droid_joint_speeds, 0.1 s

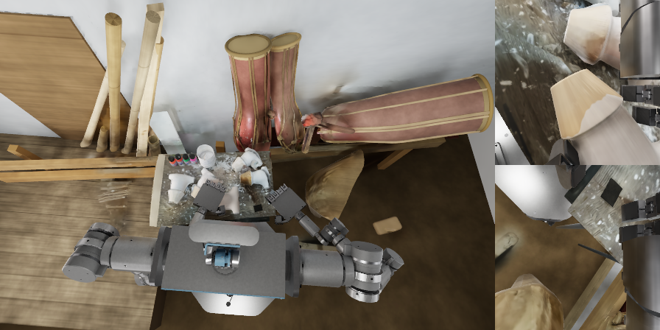R joints 114 -50 -146 -84 13 -12 20, 290 -213 108, 0 -7 -100, -100 -1 0, 70, tips -106 -37 152, -141 -109 150, -119 -130 152, -51 -80 42, -35 -101 41. L joints -61 -119 -85 60 -150 -41 21, 315 119 65, -7 9 -99, 93 36 -3, 81, tips -106 38 152, -151 134 142, -118 144 149, -47 84 40, -28 103 42. Camera -24 -45 1450, 38 1 -92, 7 -100 2

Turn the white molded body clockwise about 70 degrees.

[0.00, 0.00, 0.00, 0.00, 0.00, 0.00, 0.00, 0.57, 0.000, 0.000, 0.000, 0.000, 0.000, 0.000, 0.000, 0.000, 0.000, 0.000, 0.000, 0.000, 0.000, 0.000, 0.000, -0.09, 0.17, 0.08, -0.05, 0.04, -0.04, -0.13, 0.54, 0.000, 0.000, 0.000, 0.000, 0.000, 0.000, 0.000, 0.000, 0.000, 0.000, 0.000, 0.000, 0.000, 0.000, 0.000]
